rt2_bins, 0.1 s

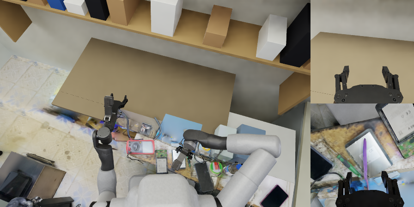R 272 -149 60, -7 5 -100, 55 84 0, 65. L 571 217 262, 96 -17 -24, -17 -99 0, 72. Camera 50 26 1245, 43 -1 -90, -3 -100 0

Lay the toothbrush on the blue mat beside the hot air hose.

0 127 128 122 128 128 129 164 128 128 128 128 128 128 0
